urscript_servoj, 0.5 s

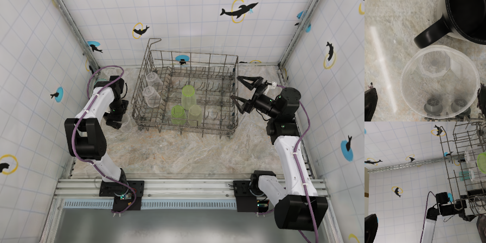R joints -3 54 45 6 -53 97, 300 -189 348, 66 75 -3, -14 8 -99, 95. L joints -1 99 78 -69 -11 -83, 311 333 111, 1 18 -98, 99 -12 -1, 95. Camera -177 -10 954, 49 4 -87, 1 -100 -4
servoj([-0.0527, 0.9470, 0.7941, 0.1001, -0.9199, 1.6959]) # right
rq_move(1) # right
servoj([-0.0222, 1.7226, 1.3599, -1.2022, -0.1848, -1.4451]) # left
rq_move(1) # left

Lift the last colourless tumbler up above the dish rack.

rq_move(0) # right
servoj([-0.0225, 1.7240, 1.3629, -1.1826, -0.1762, -1.4455]) # left
rq_move(0) # left
